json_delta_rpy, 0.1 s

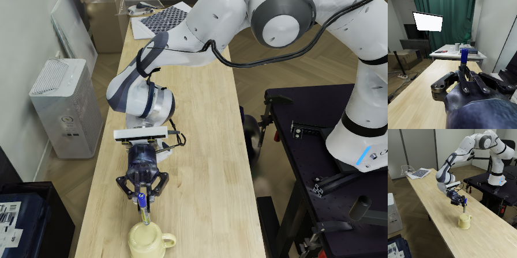R 613 180 179, -2 99 -10, 100 2 0, 18. Camera 539 615 877, -7 -70 -71, -99 11 0

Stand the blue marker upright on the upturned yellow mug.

{"arm": {"position": {"x": 1.7, "y": 1.4, "z": -5.1}, "rotation": {"roll": -0.4, "pitch": -0.1, "yaw": 0.3}, "grip": 0.00}}
